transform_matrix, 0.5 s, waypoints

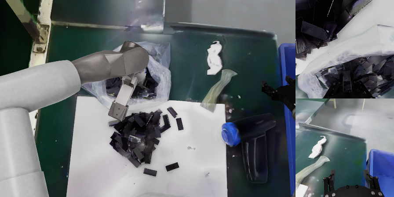R 466 -341 107, 78 21 -59, 25 -97 -2, 70. L 470 79 19, 12 -4 -99, 36 93 0, 16. Camera 104 36 1051, 30 1 -96, 4 -100 0
right matrix: 0.574 0.251 0.779 0.466 0.133 -0.968 0.214 -0.341 0.808 -0.020 -0.589 0.107; gripper: 0.070
left matrix: -0.924 0.363 0.117 0.470 0.361 0.932 -0.043 0.079 -0.125 0.003 -0.992 0.019; gripper: 0.016

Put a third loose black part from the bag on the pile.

left matrix: -0.924 0.364 0.114 0.464 0.362 0.931 -0.041 0.081 -0.121 0.003 -0.993 0.063; gripper: 0.009
